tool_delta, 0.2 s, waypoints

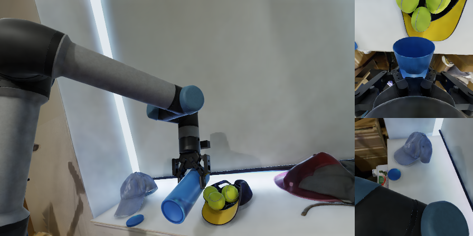R -10 215 598, -22 91 -36, 86 0 -51, 68. Camera 364, 0 -2 100, 97 26 0

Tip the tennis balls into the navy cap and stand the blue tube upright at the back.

R517474460500533498460
